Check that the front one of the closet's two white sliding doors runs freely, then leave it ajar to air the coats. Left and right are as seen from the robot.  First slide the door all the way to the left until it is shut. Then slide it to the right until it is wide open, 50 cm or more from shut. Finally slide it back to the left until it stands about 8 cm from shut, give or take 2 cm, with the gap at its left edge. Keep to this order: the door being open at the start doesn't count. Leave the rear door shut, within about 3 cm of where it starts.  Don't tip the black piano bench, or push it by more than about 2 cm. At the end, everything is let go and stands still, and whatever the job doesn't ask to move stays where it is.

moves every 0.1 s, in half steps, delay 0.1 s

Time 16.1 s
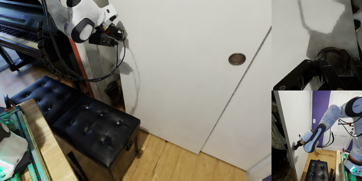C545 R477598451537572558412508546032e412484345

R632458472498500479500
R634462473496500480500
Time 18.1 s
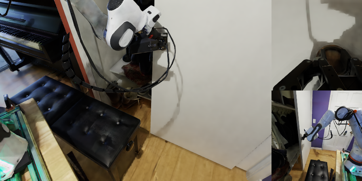C545 R531597422555571544418536544033e428491340

R549476522502498495500
R551476522501498493500
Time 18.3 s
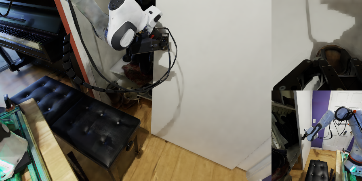C545 R532597422555572544418536544033e428491340

R553476521501498493500
R552476519501498493500
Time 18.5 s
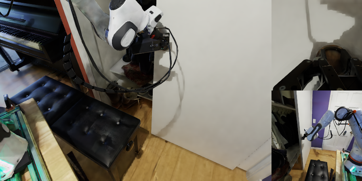C545 R533597422555572543418537544033e428491340

R549474522501498493500
R545474524502498495500
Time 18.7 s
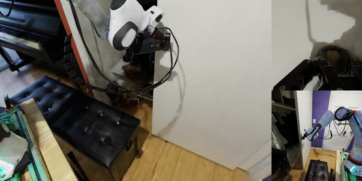C545 R533597421555572543418537544033e428491340

R542474526504498494500
R538474527504498494500
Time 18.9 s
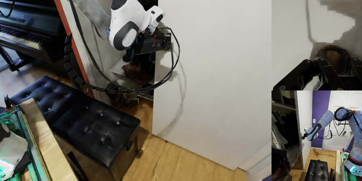C545 R534597421555572543418537544033e429491340

R500500500500500500500
hold
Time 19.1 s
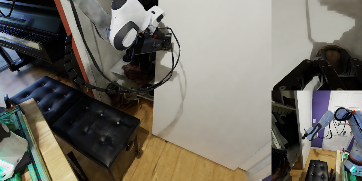C545 R534597421555572543418537544033e429491340

R499500498
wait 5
R495488509503498497500
R495478518505498496500
R485470530507498497500
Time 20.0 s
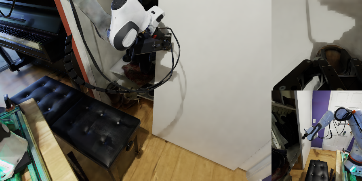C545 R534597421556571543418538544033e429491340

R478462544508498499500
R461464556509496501500
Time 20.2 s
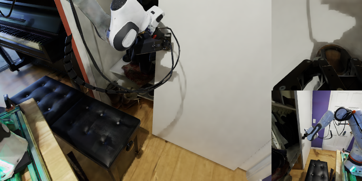C545 R534596421556571543418538544033e429491340

R442466567511496504500
R417468581514496507500
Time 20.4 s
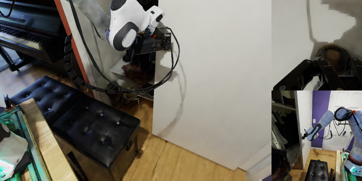C545 R534596421556571543418538544033e428491340

R397470595517496508500
R406472591517496508500
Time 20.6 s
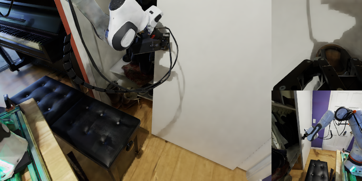C545 R531597423555571544418536544033e427490340

R395472600517496510500
R389472602518496512500
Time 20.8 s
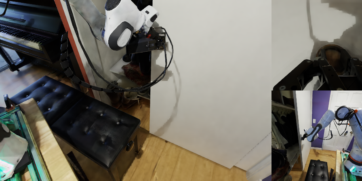C545 R525597425554571545417534544033e425489341

R396470597517496510500
R390470600520496511500
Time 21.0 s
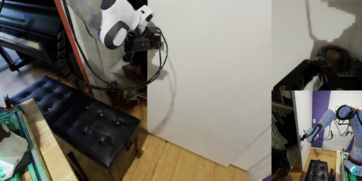C545 R520597428552571547416532545033e424488341

R388468603520498511500
R384468605520498511500
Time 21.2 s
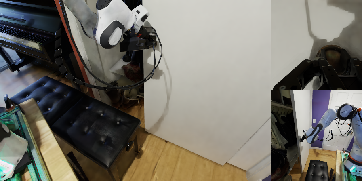C545 R514597431550571549415529545032e422488342

R380468606519498514500
R379466609520498515500
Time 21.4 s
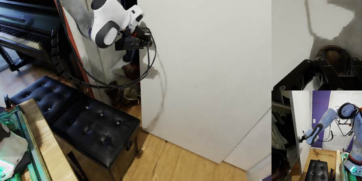C545 R508597435549571550415526545032e420487343

R378464607522498515500
R378460605522498516500
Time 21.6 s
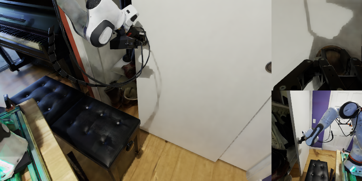C545 R501597439546572552414523546032e418486344

R379460604522500516500
R383460603522500516500
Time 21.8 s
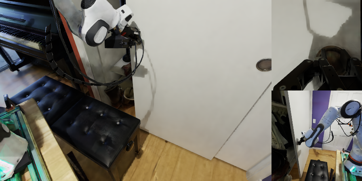C545 R493598442544572554413518546032e416485344

R384458600521500517500
R386456599521500517500
